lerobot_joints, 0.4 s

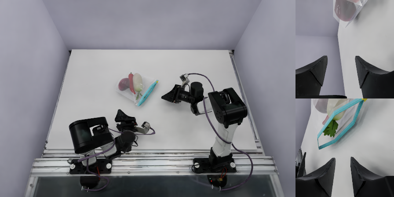R joints 14 112 40 53 -43 38, 370 -75 59, 50 83 -26, 42 -49 -76, 29. L joints -67 101 9 76 -64 64, 245 157 86, 99 -3 -13, -13 -20 -97, 54. Camera -170 29 967, 50 -1 -86, -1 -100 0
{"right_j1.pos": 14.1, "right_j2.pos": 112.4, "right_j3.pos": 39.7, "right_j4.pos": 52.7, "right_j5.pos": -42.8, "right_j6.pos": 38.3, "right_grip.pos": 33, "left_j1.pos": -66.8, "left_j2.pos": 100.9, "left_j3.pos": 8.8, "left_j4.pos": 75.6, "left_j5.pos": -64.1, "left_j6.pos": 63.6, "left_grip.pos": 61}

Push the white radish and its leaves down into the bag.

{"right_j1.pos": 24.8, "right_j2.pos": 110.2, "right_j3.pos": 35.3, "right_j4.pos": 60.5, "right_j5.pos": -25.5, "right_j6.pos": 20.1, "right_grip.pos": 33, "left_j1.pos": -67.0, "left_j2.pos": 101.1, "left_j3.pos": 8.6, "left_j4.pos": 74.8, "left_j5.pos": -64.5, "left_j6.pos": 63.4, "left_grip.pos": 61}
